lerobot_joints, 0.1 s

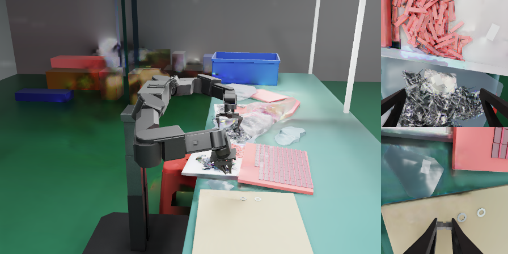R joints -65 79 65 -105 -63 56 57, 467 -357 112, 26 22 -94, 96 -13 23, 19. L joints 77 -54 -82 105 82 -39 -80, 482 202 96, -1 -17 -98, -100 1 1, 99. Torso joints 120. Base. Camera 416 -1746 811, -7 94 -34, 100 7 0
{"right_j1.pos": -64.7, "right_j2.pos": 79.0, "right_j3.pos": 65.1, "right_j4.pos": -104.6, "right_j5.pos": -63.0, "right_j6.pos": 55.5, "right_j7.pos": 57.3, "right_grip.pos": 19, "left_j1.pos": 76.9, "left_j2.pos": -53.6, "left_j3.pos": -82.0, "left_j4.pos": 105.4, "left_j5.pos": 82.3, "left_j6.pos": -39.3, "left_j7.pos": -79.9, "left_grip.pos": 99, "t1.pos": 120.0, "forward.pos": 0.0, "left.pos": 0.0, "turn_left.pos": 0.0}

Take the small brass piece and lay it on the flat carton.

{"right_j1.pos": -66.2, "right_j2.pos": 77.4, "right_j3.pos": 67.6, "right_j4.pos": -101.1, "right_j5.pos": -68.7, "right_j6.pos": 56.4, "right_j7.pos": 66.6, "right_grip.pos": 6, "left_j1.pos": 82.4, "left_j2.pos": -52.1, "left_j3.pos": -90.5, "left_j4.pos": 105.0, "left_j5.pos": 80.1, "left_j6.pos": -40.4, "left_j7.pos": -79.3, "left_grip.pos": 100, "t1.pos": 120.0, "forward.pos": 0.0, "left.pos": 0.0, "turn_left.pos": 0.0}
